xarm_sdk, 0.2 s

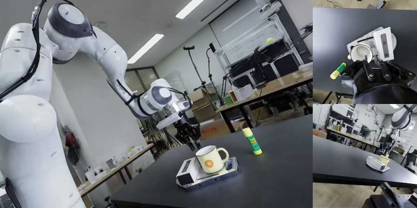R 543 -1 130, 0 -8 -100, -5 100 -8, 28. Camera -54 -478 339, 72 69 6, 64 -63 -44
arm.set_servo_cartesian([542.5, -1.2, 130.1, -175.1, -0.1, -177.2])
arm.set_gripper_position(285)

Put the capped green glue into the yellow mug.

arm.set_servo_cartesian([575.8, -45.0, 160.5, -176.9, 0.0, -177.2])
arm.set_gripper_position(365)
